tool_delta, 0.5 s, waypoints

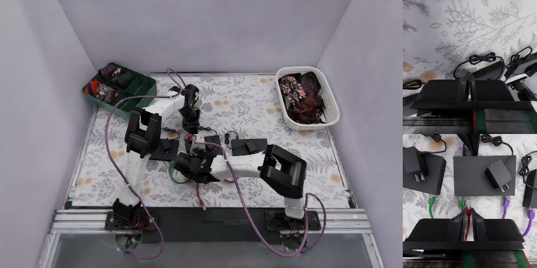R -37 913 407, -11 70 71, 99 2 14, 12. L -40 933 565, 31 95 -3, 94 -31 -11, 0. Camera 950, -2 85 52, 100 2 0

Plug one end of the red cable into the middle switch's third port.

R497504512500498499488 L500500500
